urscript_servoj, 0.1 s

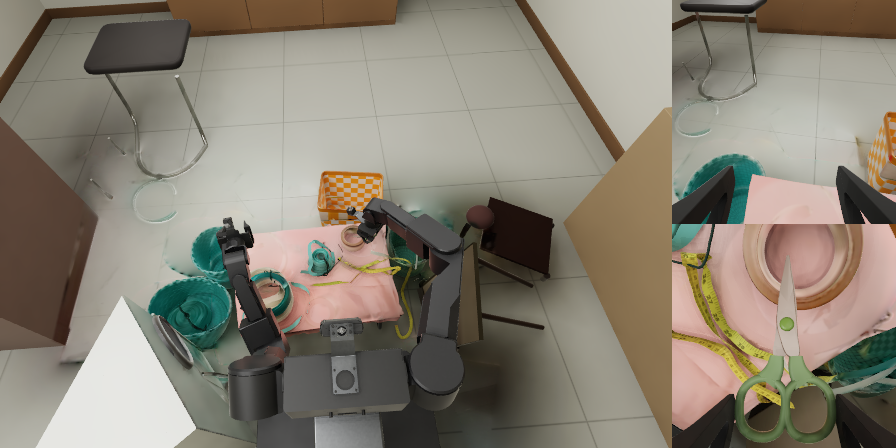R joints -78 20 98 -51 -85 19 73, 575 -141 142, -2 2 -100, 79 -61 -3, 61. L joints 27 -2 19 104 0 -11 -58, 549 332 309, 94 17 -29, 18 -98 0, 63. Camera -161 7 1383, 54 -1 -84, -6 -100 -3
servoj([-1.3645, 0.3486, 1.7171, -0.8937, -1.4812, 0.3390, 1.2663]) # right
rq_move(99) # right
servoj([0.4785, -0.0424, 0.3377, 1.8186, 0.0077, -0.1835, -1.0143]) # left
rq_move(95) # left

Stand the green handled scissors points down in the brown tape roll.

servoj([-1.3765, 0.3252, 1.7175, -0.8415, -1.4870, 0.3505, 1.2873]) # right
rq_move(202) # right
rq_move(92) # left
